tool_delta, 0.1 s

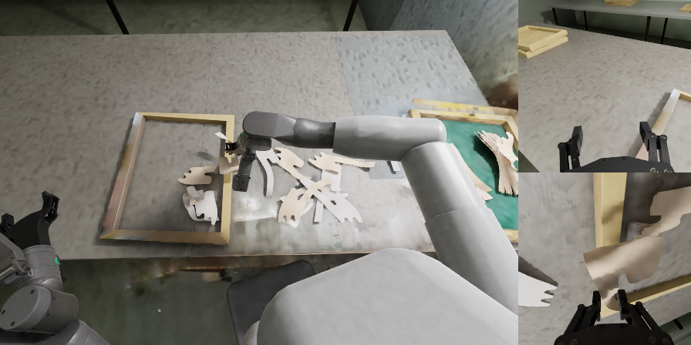R -83 699 425, -34 88 32, -94 -34 -5, 21. L -493 494 165, -62 25 75, 77 0 64, 72. Camera 791, 0 89 45, 100 0 0

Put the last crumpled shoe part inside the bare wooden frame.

R499555534492499511479 L500500500500500500500
